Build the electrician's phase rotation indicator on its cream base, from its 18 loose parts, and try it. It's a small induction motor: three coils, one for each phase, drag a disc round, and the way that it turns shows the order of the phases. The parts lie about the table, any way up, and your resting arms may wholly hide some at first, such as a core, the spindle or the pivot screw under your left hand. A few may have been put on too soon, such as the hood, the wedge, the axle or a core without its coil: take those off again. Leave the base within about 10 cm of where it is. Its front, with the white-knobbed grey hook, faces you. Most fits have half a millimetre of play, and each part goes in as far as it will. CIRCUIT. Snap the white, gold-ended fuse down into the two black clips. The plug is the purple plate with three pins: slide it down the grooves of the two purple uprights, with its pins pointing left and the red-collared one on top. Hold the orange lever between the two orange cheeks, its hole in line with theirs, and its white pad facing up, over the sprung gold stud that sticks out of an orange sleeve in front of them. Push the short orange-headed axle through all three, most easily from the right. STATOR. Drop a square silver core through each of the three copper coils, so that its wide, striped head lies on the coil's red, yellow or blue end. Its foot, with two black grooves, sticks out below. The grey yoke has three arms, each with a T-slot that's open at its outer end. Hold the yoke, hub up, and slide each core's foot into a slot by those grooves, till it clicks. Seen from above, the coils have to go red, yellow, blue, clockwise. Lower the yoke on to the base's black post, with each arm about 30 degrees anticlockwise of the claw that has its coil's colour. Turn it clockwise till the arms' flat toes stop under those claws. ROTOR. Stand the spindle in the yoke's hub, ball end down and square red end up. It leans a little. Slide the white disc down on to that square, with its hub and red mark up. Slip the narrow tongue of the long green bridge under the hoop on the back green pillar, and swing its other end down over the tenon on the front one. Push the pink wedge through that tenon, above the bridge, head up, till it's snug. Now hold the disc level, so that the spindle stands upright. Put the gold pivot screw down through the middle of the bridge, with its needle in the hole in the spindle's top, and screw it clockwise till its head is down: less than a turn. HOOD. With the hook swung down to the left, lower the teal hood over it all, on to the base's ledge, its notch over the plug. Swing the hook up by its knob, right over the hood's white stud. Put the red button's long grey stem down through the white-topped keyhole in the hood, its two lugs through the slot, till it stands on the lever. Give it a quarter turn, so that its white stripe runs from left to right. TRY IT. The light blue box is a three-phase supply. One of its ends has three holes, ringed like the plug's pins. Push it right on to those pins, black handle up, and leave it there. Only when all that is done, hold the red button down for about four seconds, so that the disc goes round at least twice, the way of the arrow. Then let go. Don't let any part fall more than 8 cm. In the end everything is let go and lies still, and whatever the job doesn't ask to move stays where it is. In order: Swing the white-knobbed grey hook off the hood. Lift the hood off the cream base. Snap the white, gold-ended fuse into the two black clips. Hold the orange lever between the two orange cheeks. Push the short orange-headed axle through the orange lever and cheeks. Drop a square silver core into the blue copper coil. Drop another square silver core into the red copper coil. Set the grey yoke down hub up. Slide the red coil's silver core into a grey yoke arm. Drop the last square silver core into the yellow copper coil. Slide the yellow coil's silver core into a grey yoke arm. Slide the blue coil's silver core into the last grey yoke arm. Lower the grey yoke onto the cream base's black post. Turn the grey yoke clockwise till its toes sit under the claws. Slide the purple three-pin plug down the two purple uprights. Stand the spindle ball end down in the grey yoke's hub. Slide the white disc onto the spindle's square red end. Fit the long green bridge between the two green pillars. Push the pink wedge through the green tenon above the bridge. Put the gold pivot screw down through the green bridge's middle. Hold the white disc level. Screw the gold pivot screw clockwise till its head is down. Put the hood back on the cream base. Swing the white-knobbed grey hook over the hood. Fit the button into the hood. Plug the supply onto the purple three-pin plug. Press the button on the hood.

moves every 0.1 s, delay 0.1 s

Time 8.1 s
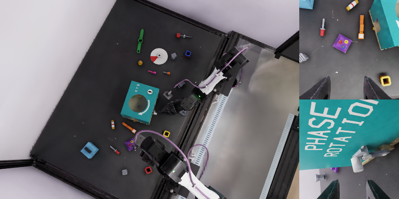C578 R517829299414542473532588536025 L497775252459587527555500584031

R501503502
R501503502
R501502501
R501502501
R501502501
R501502501
R501502501
R501502501
R501502501
R501502501
R501502501
R501502501
R501502501
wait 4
R496503498
R493505497
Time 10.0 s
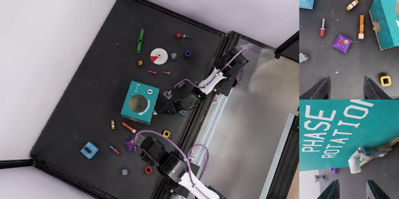C578 R517829300414543473533587536025 L497775252459587527555500584031

R492505497
R489499495
R487496493498499503500
R486497493499499502500
